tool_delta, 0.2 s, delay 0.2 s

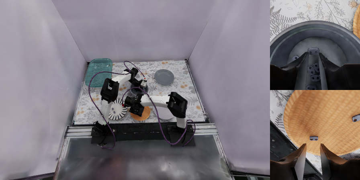R 22 901 305, -9 100 1, 37 2 93, 27. L 45 889 523, 71 64 -30, -44 6 -90, 20. Camera 941, -2 86 51, 100 2 0

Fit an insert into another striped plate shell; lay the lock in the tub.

R506500500498496503499 L492514514492501496480
